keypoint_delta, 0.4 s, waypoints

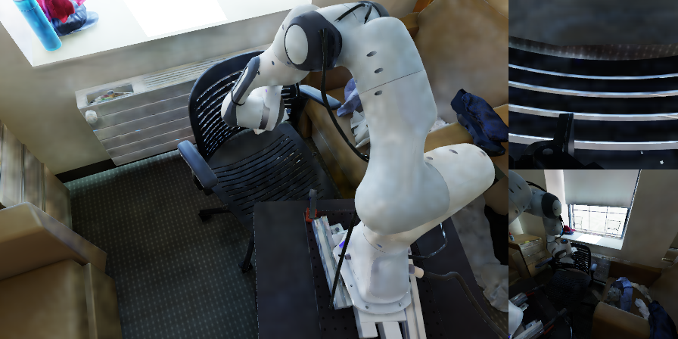R -34 957 851, -24 91 34, -84 -2 -54, 87. Camera 1147, 0 84 54, 100 0 0

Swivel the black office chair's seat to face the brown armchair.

R499501504504496508498501500
